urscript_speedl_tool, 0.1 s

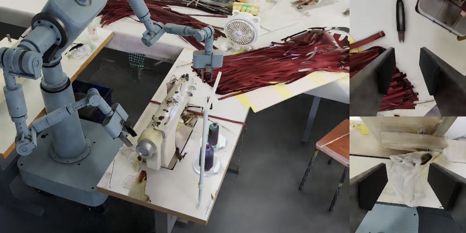R -212 1540 1460, 52 85 -12, -25 2 -97, 61. L 174 1490 1867, 0 100 -1, -100 0 -6, 36. Camera 1620, 0 69 73, 100 0 0

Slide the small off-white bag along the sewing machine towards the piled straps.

speedl(in_tool([0.045, 0.000, 0.105, -0.05, 0.37, 0.05]), a=5) # right
rq_move(124) # right
speedl(in_tool([0.000, 0.000, 0.000, 0.00, 0.00, 0.00]), a=5) # left
rq_move(152) # left
